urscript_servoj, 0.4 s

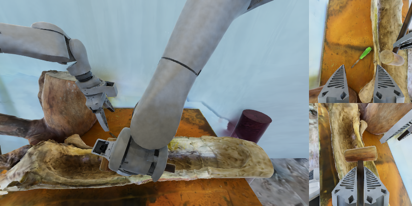R joints 67 11 -120 -136 142 -5 -50, 183 151 142, 52 30 -80, 85 -23 47, 25. L joints -69 67 136 -123 -37 46 -57, 348 250 212, 18 -13 -97, -98 -7 -17, 119. Base. Camera -116 24 581, 86 -1 -50, -1 -100 1
servoj([1.1667, 0.1912, -2.0903, -2.3775, 2.4745, -0.0942, -0.8733]) # right
rq_move(203) # right
servoj([-1.1996, 1.1624, 2.3791, -2.1415, -0.6515, 0.8114, -0.9910]) # left
rq_move(2) # left
set_base([0.000, 0.000, 0.0000])

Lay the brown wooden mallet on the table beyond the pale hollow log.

servoj([1.2351, -0.0018, -2.0438, -2.4168, 2.5386, -0.1721, -0.7692]) # right
rq_move(255) # right
